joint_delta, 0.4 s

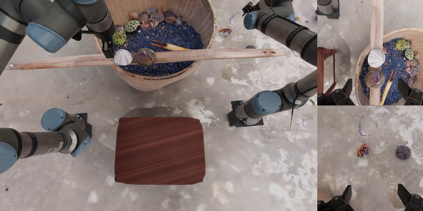R joints -81 -92 -120 -42 88 51, 537 -580 348, 29 1 -96, -65 -74 -20, 88. L joints -138 -76 -81 -104 100 222, 205 170 675, 23 2 -97, 97 1 23, 87. Camera -242 24 1282, 29 -2 -96, -8 -100 -1

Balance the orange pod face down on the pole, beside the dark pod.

R472239525782533714501 L484496549460501488501
